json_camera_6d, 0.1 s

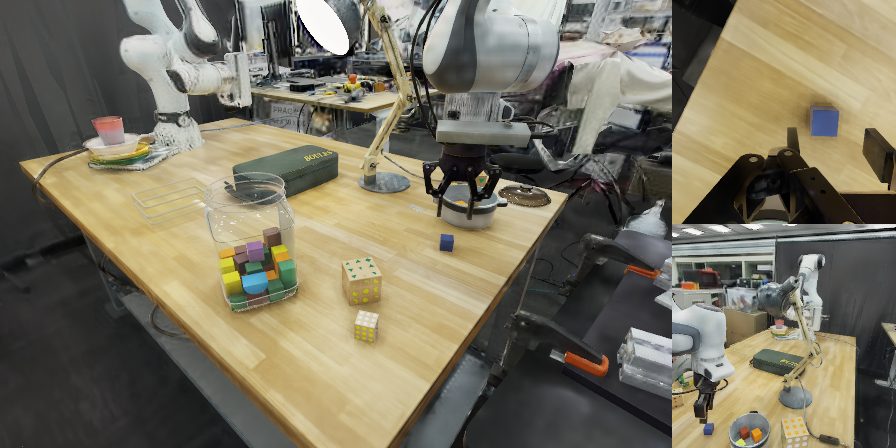R 229 -22 675, -2 93 37, -98 -10 19, 52. Camera 395, -2 -87 -49
{"arm": {"position": [0.229, -0.022, 0.675], "rotation": [-0.214, 0.354, -0.911, -0.977, -0.099, 0.191], "gripper": 0.052}}

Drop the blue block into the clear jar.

{"arm": {"position": [0.226, -0.020, 0.685], "rotation": [-0.233, 0.352, -0.907, -0.972, -0.104, 0.209], "gripper": 0.052}}
